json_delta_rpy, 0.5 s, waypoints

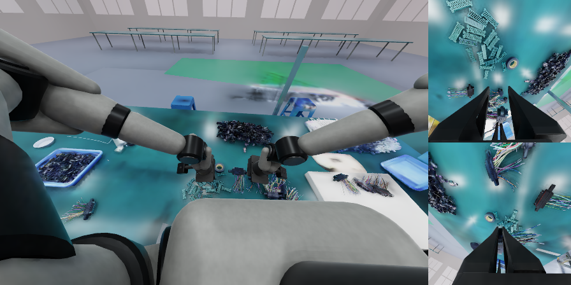R 328 -95 175, 31 17 -94, -95 10 -30, 7. L 328 80 176, 31 -18 -93, 95 1 32, 35. Base. Camera 61 62 650, 69 0 -73, 2 -100 1

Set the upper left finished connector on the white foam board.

{"right": {"position": {"x": -16.5, "y": -93.4, "z": 0.8}, "rotation": {"roll": 1.7, "pitch": 2.2, "yaw": -30.4}, "grip": 0.00}, "left": {"position": {"x": -29.1, "y": 94.3, "z": -11.2}, "rotation": {"roll": 0.2, "pitch": 2.0, "yaw": 17.7}, "grip": 0.40}, "base": {"forward": -0.1, "left": 0.0, "turn_left": 0.0}}
